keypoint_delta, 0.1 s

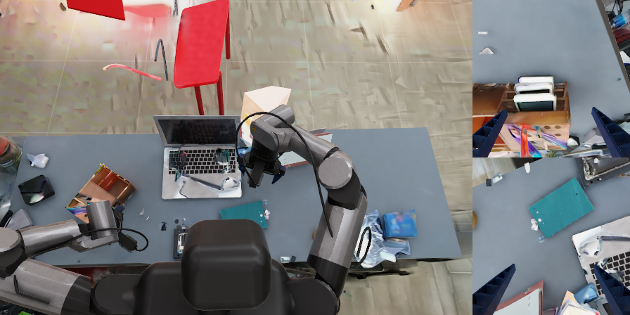R 78 1123 409, -7 97 -23, -95 0 31, 100. L -452 1220 255, -26 95 17, -55 0 -84, 101. Camera 1351, 0 92 39, 100 0 0

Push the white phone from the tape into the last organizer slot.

done
